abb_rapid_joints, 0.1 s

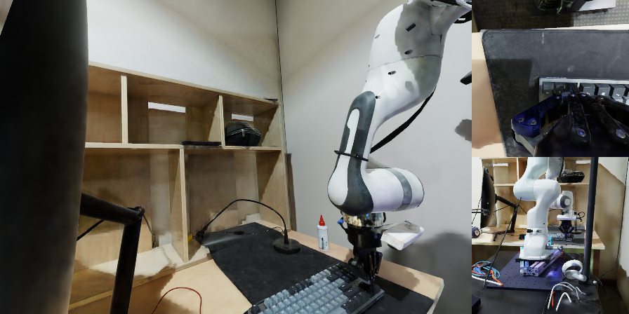R joints -9 12 -12 -155 12 167 -26, 366 -153 40, 0 1 -100, 11 99 1, 0. Camera 159 400 376, 81 -58 7, -57 -82 -6
MoveAbsJ [-8.9,11.8,-11.6,-155.4,11.7,166.9,-26.2], vmax, fine, tool0;
g_MoveTo 0.0;

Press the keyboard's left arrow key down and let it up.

MoveAbsJ [-8.9,11.8,-11.7,-155.4,11.5,166.9,-26.1], vmax, fine, tool0;
g_MoveTo 0.3;
